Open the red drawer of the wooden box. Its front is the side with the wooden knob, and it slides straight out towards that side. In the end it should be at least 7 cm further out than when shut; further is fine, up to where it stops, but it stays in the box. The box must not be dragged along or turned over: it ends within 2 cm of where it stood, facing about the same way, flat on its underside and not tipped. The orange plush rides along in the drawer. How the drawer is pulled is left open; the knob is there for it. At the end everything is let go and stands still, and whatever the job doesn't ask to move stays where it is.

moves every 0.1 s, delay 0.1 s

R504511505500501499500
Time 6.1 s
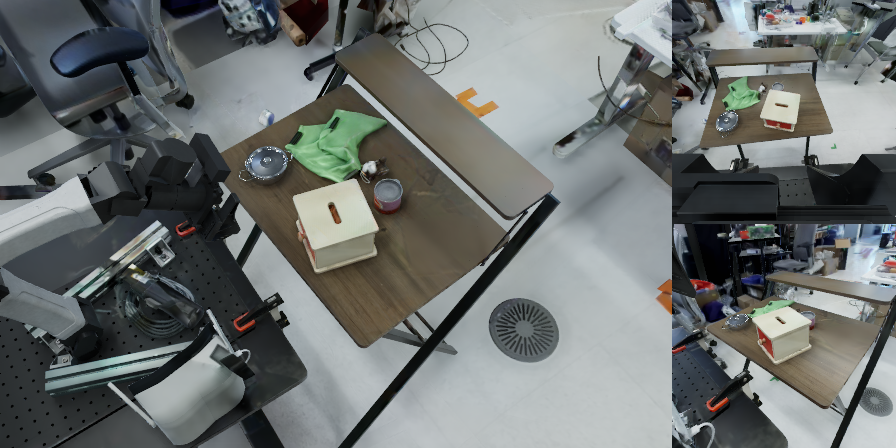C557 R447751415566566537549499413074

R508523510501502498500
R511537514501504498492
R512548515501505499492
R516548516501507498500
R516536513501506498500
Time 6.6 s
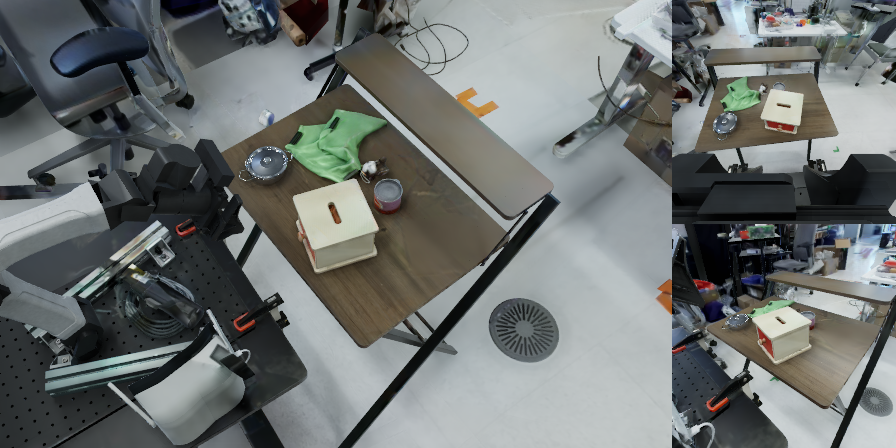C557 R449762420568563537548499412067

R517535513502506497494
R518536513502507496495
R519545515502507496500
R514540512500506499500
R514540511501506498495
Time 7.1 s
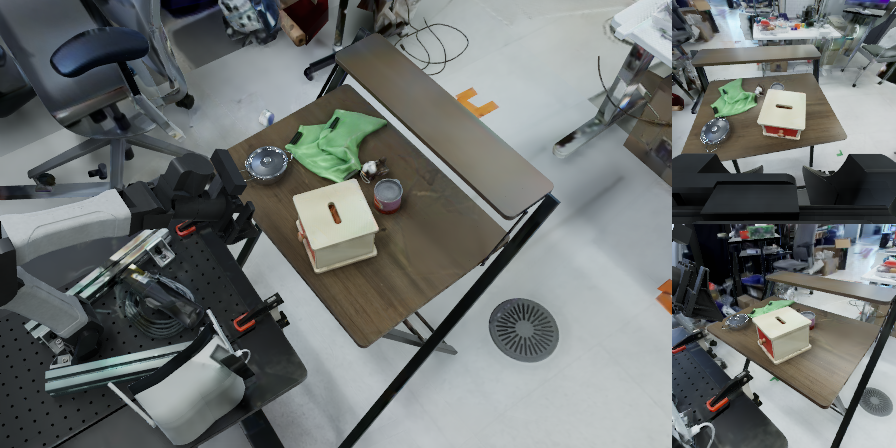C557 R454775425572561534544499410060

R517537512502507497495
R518543514502507496500
R513539510501506498500
R513539509501506498496
R515534509502506497500
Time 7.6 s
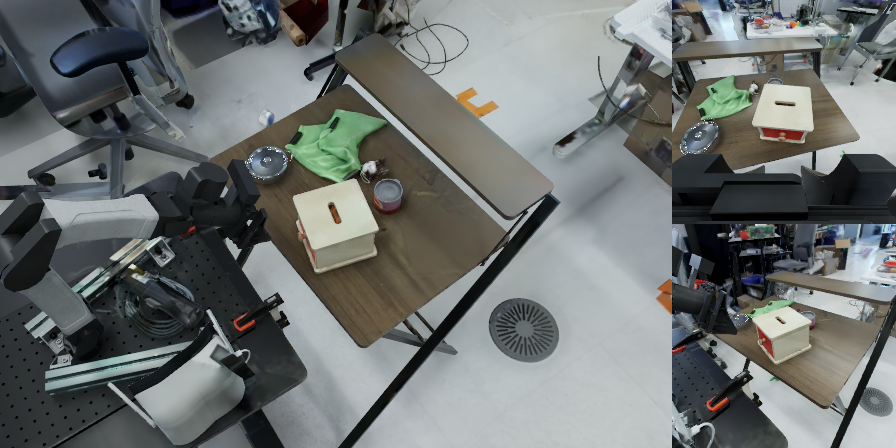C557 R460787430575558532540499408055

R516535510502506497500
R511537507501505498500
R506530503500505499500
R506524502500504499500
R506521501500504499500
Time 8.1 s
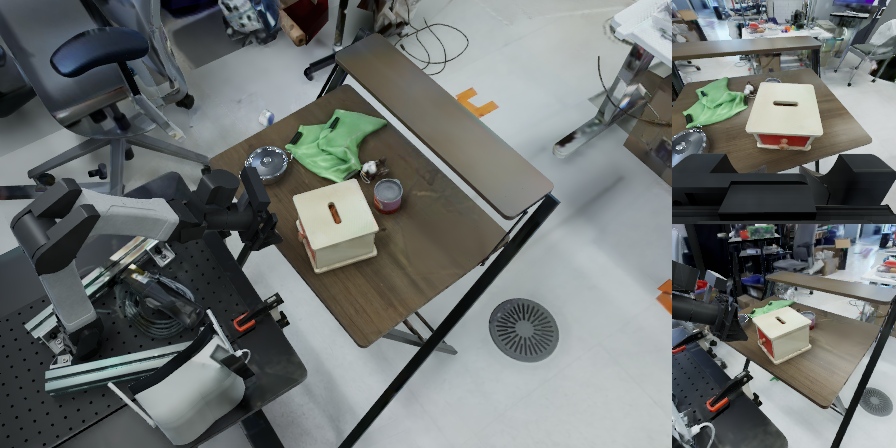C557 R466796435579554530536500407050

R505522500500504500500
R504522499499503501500
R503520499499503501500
R503519499499503501500
R503519499499503501500
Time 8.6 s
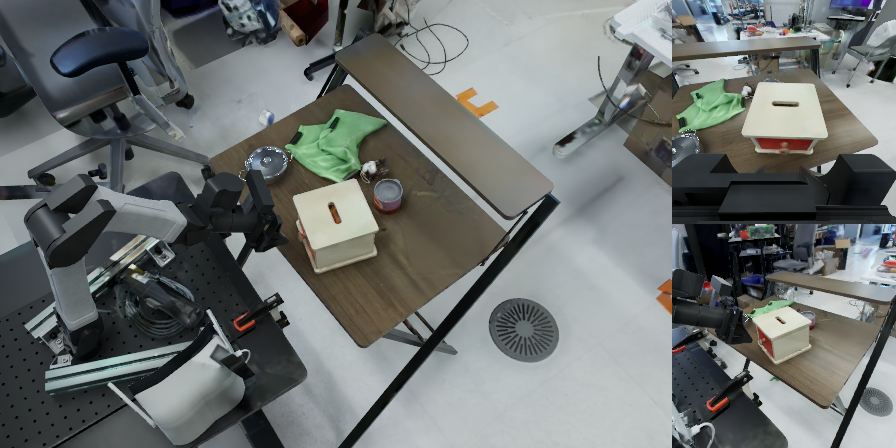C557 R468799436580552529534500406050

R503518499499503501500
R502515499499503501500
R501512499
R501510498
R500509498
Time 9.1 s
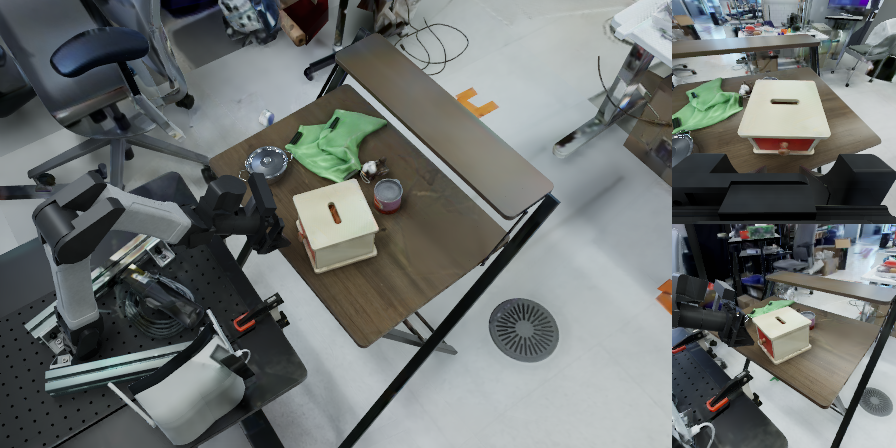C557 R469801436581552529533500406050

R500510498
R499511498
R499510498
R499506499
hold
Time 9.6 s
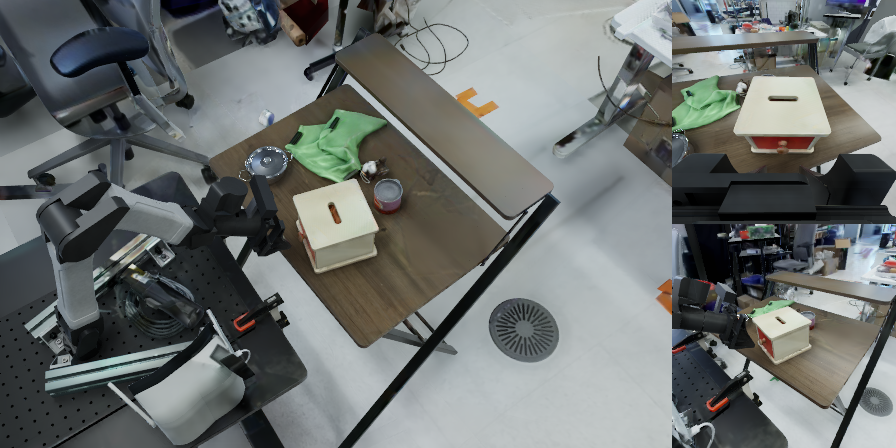C557 R469804436581553527532500405050

hold
hold
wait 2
R506504503
R512507505
R512507505
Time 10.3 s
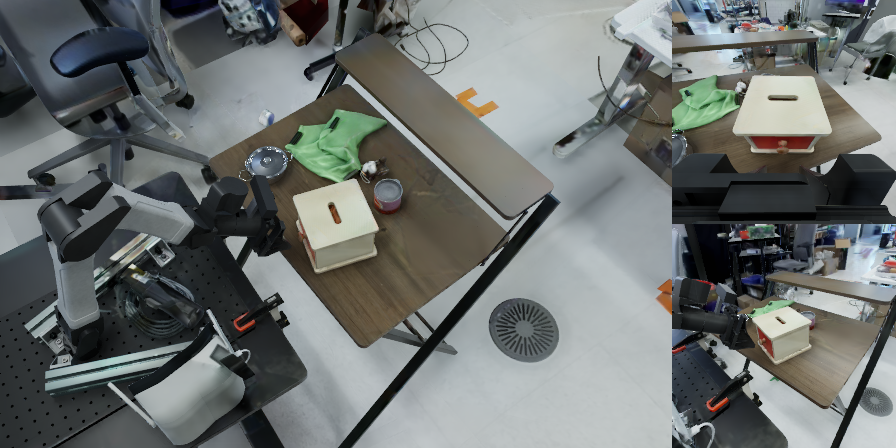C557 R470805437581553526531500405050

R512505504
R511503503
R511503504
R510503502
R509504501
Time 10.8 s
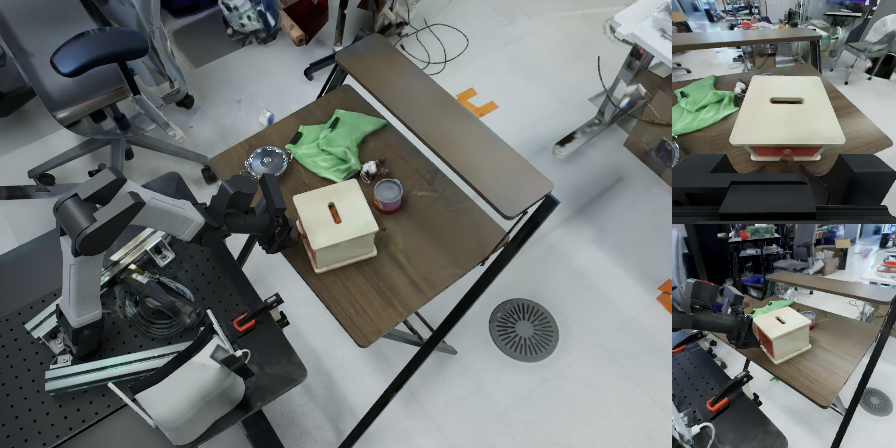C557 R473807439581553527531500405050

R509504500
R509504500
R507503500
R506502500
R505501499500498500495
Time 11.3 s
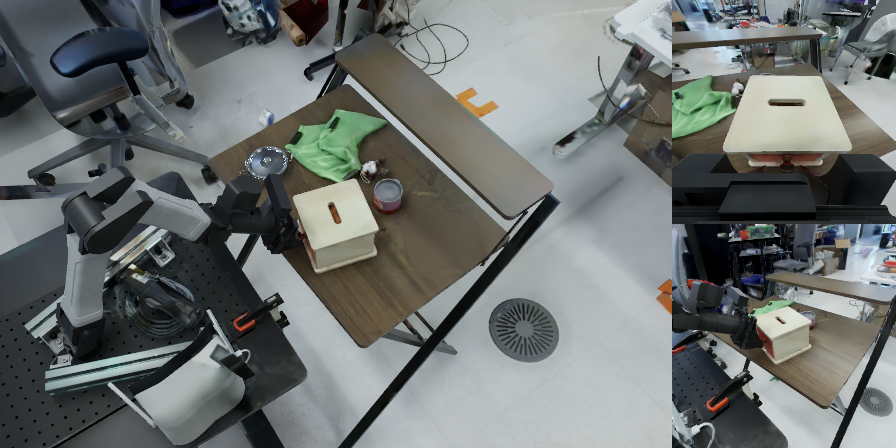C557 R476809440581553526531500405050

R504501499500498500495
R503501498500498500495
R502501499499498500495
R502501499499498500495
R502501499499498500495
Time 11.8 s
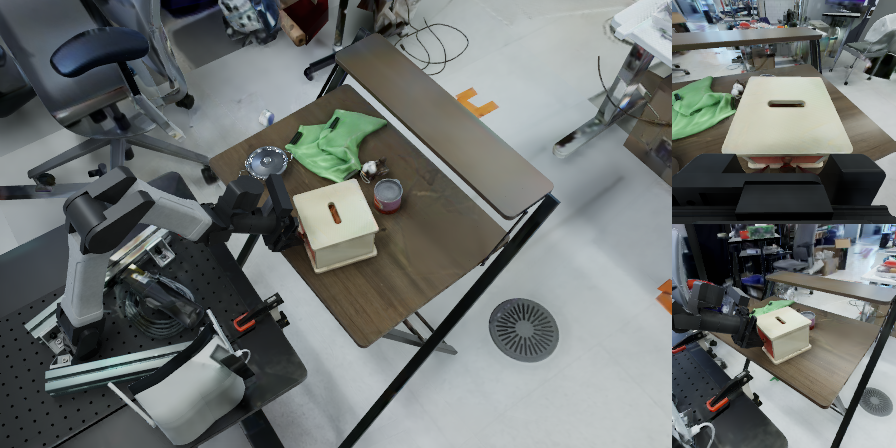C557 R476809440581552526531500405035

R501501499500498500495
R501500499500498500495
R500500500500499500495
R499500500500499500495
R499501500500500500495
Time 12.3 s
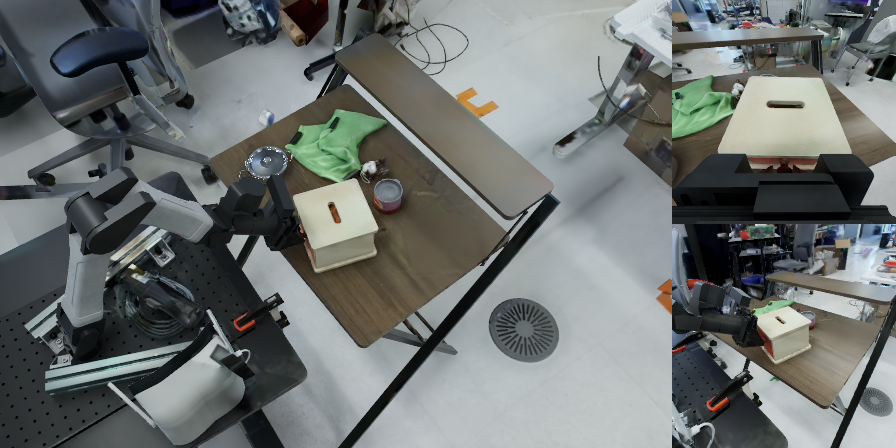C557 R477809439581552527532499405023

R499501500500500500495
R499501500500500500495
R499501500500500501495
R499501500500500501495
R499501500500500501495
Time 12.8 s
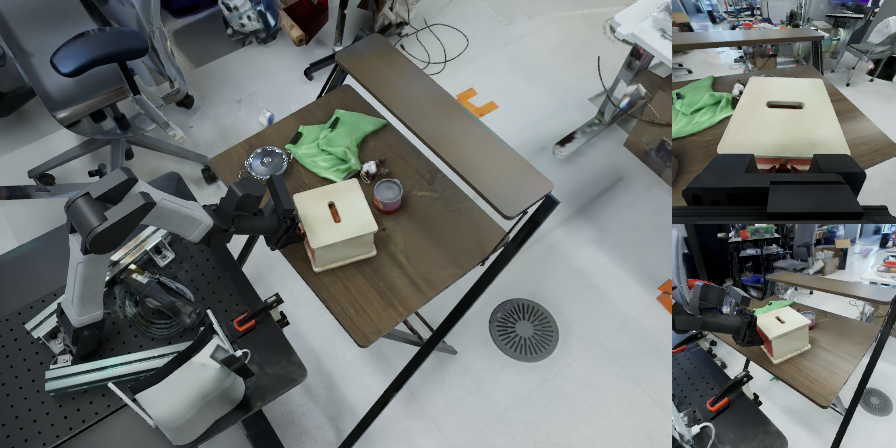C557 R477809440581552528533500406022

R499501500500500501507
R499501499
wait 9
R492501497
R486501494
R473501490
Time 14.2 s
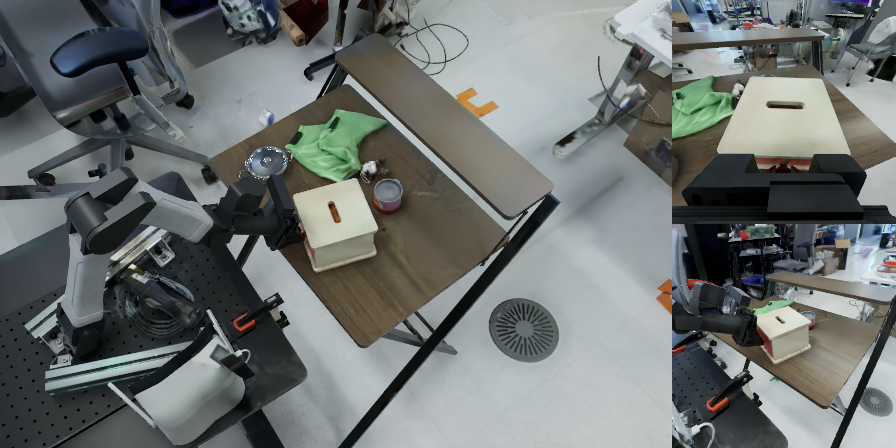C557 R477809440581552528533500406022

R463501487
R469501487
R473500489
R476500490
R476500489
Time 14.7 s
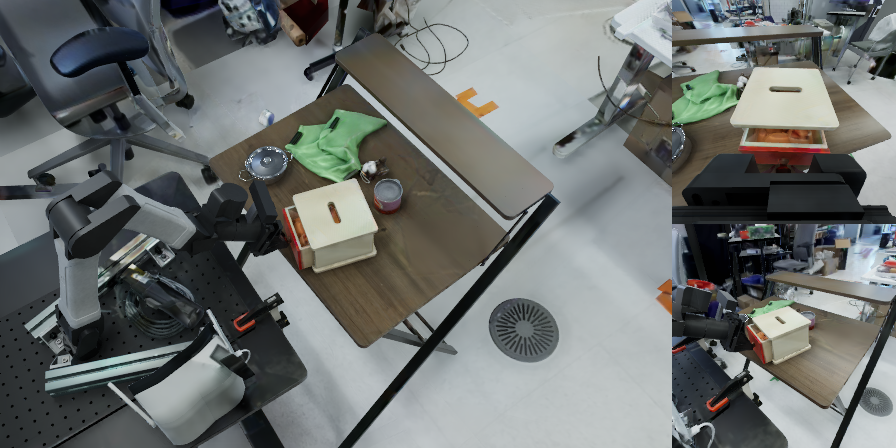C557 R466809436580553529534500406022

R478500490
R485500492
R487500493
R487500493
R486500493
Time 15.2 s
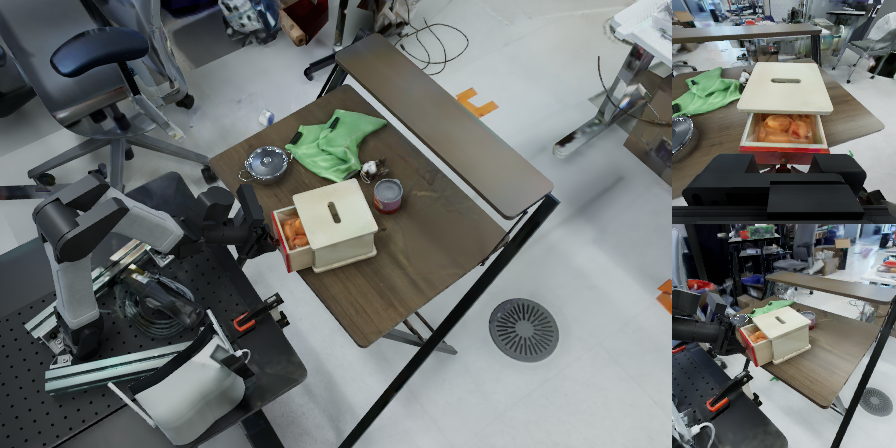C557 R461809434580553529534500406022

R486500493
R487500493
R487500493
R490500494
R493500495
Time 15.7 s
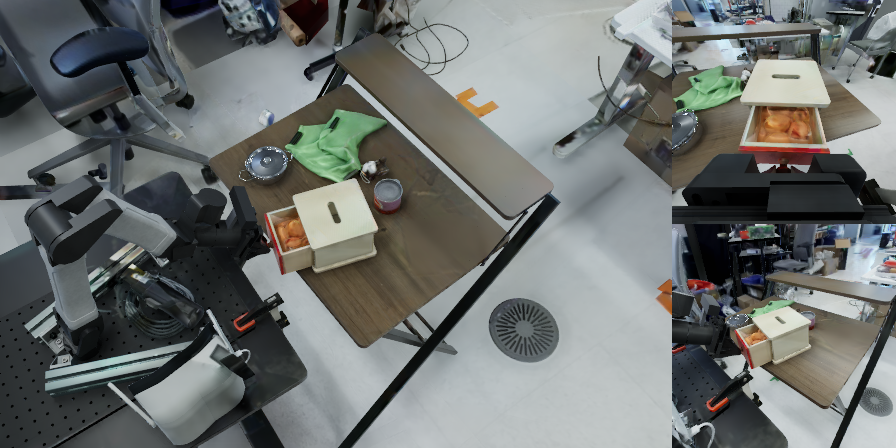C557 R458809433580553529534500406022

R495500496
R495500496
R495499496
R495499496
R496500496
R498499497
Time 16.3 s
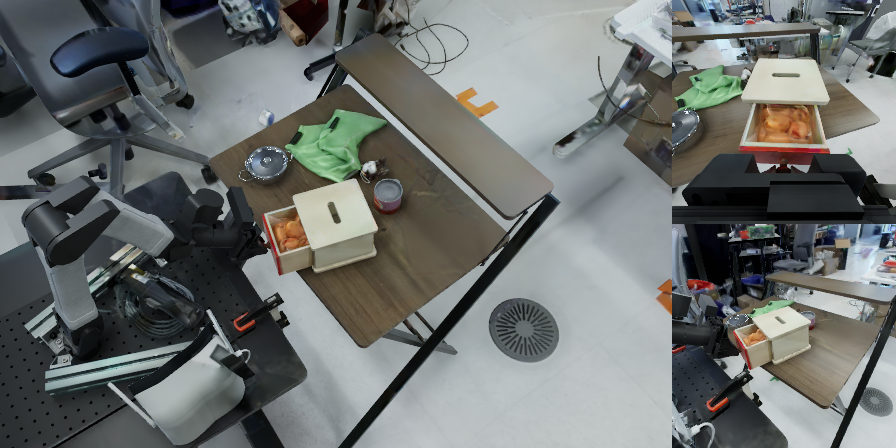C557 R456809432580553529533500406022

R500499497
R501499497
R501500497
R502500498
R502499498
R502499498
R501500498
hold
R501499499499501499522
R500499499499501499521
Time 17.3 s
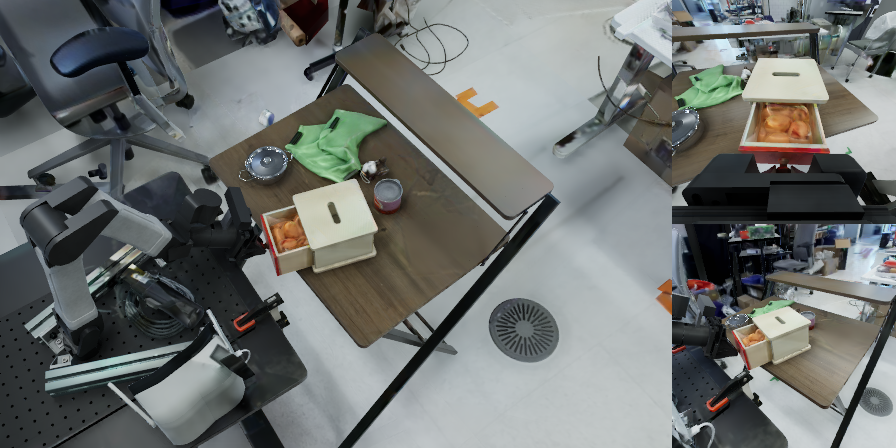C557 R456809432581553527532500405029

R499499501500500500514
R499498504
R493490503502497500500
R487482501502497500500
R481465499502497500500
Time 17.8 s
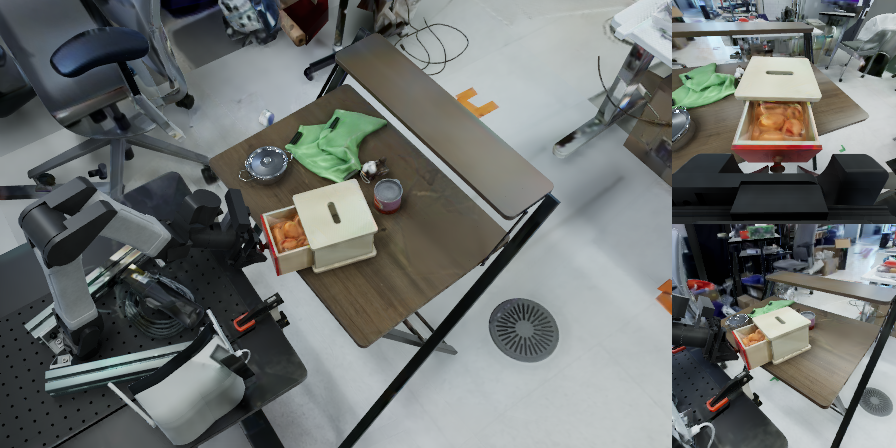C557 R455807429581553524530498405043

R478453500502497500500
R481454499
R484463497
R490483498497500504500
R494495500497500504500
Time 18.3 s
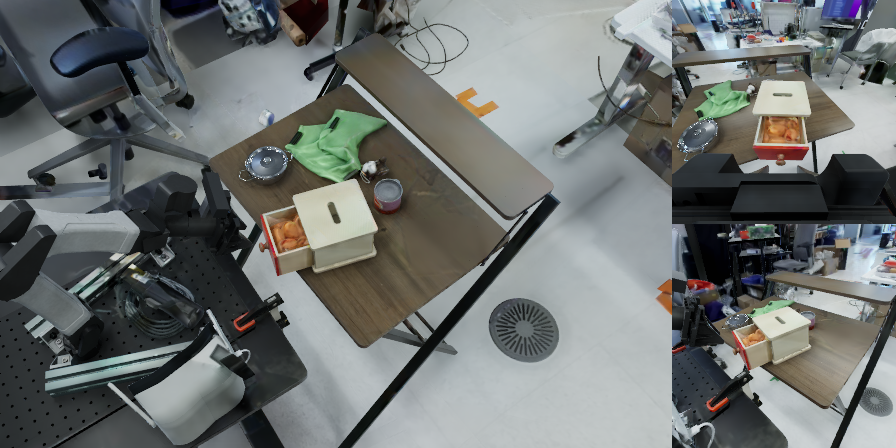C557 R450789428583549527532499405043

R496502502498500504500
R498500504
R501497506
R502494508
R503494508503499499500
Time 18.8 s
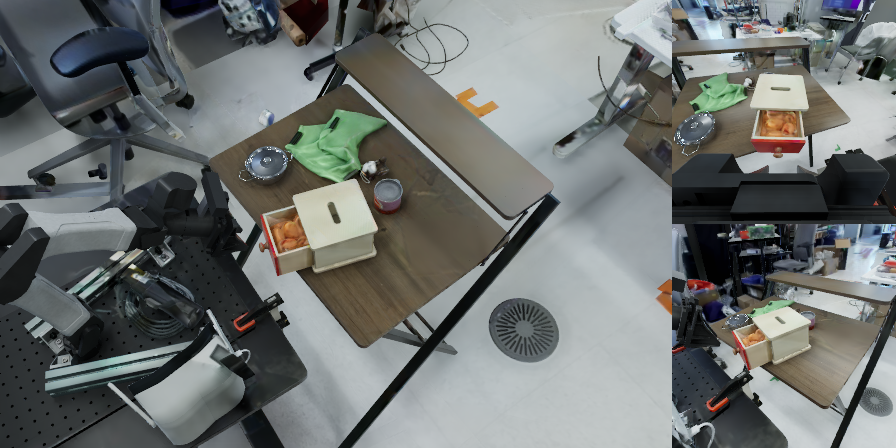C557 R448791427581553525531498405043

R502497506
R500501503
R500501503
R500501503
R500501503
R501500502
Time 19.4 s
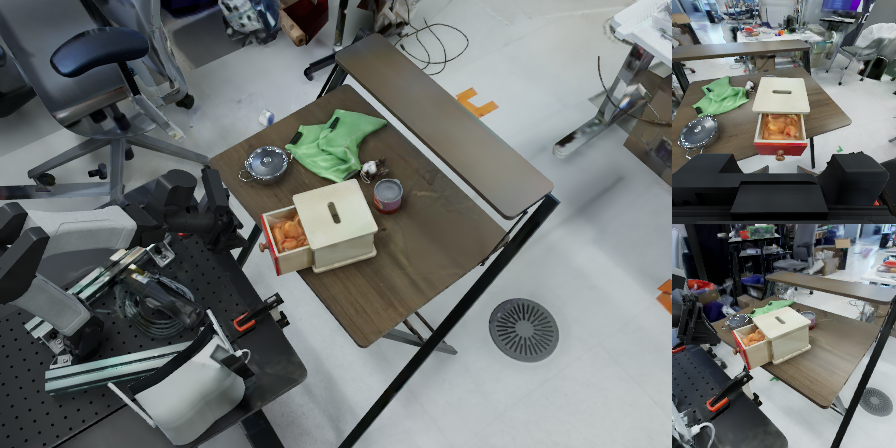C557 R448790428581553526531498405043

R501499502
hold
hold
hold
hold
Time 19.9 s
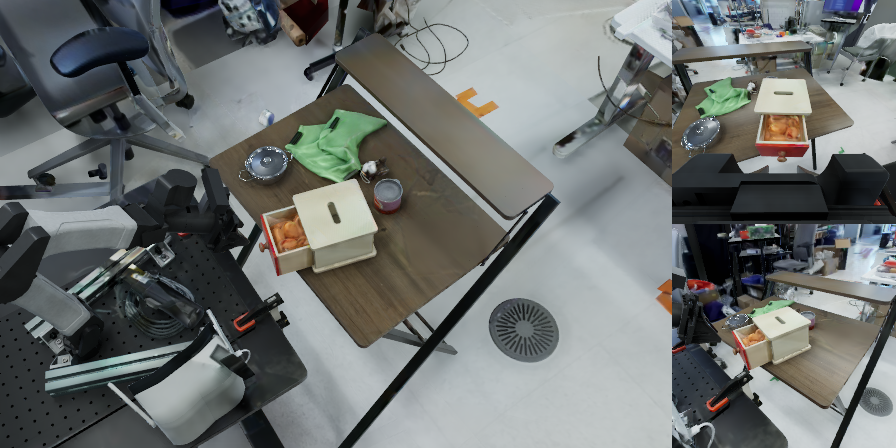C557 R449789429581552527532500405043

hold
hold
hold
hold
hold
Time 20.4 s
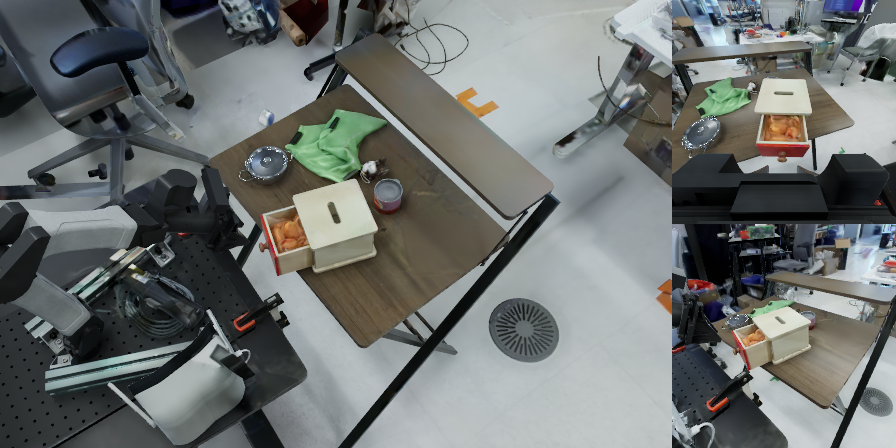C557 R449789429581552527532500405043

hold
hold
hold
hold
hold
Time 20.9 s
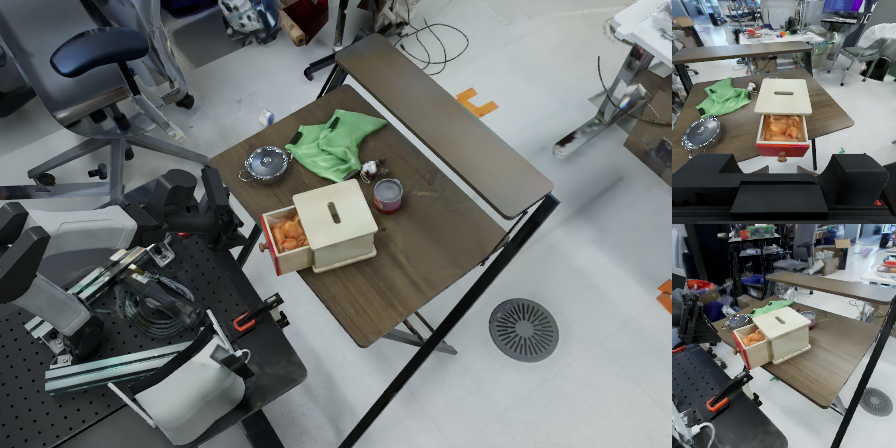C557 R449789429581552527532500405043

hold
hold
hold
hold
hold
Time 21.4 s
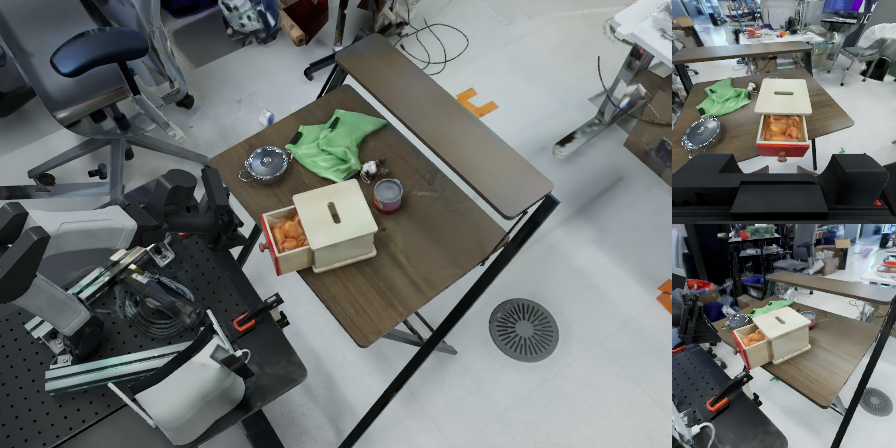C557 R449789429581552527532500405043

done
